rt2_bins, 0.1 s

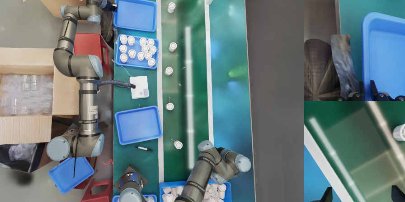R 506 -529 216, 0 0 -100, -17 99 0, 87. L 897 655 77, 46 -14 -88, 53 -75 40, 13. Camera 377 51 1242, 12 -5 -99, 62 -78 12

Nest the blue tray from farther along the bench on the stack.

0 128 128 128 128 128 128 1 128 120 139 124 129 129 254
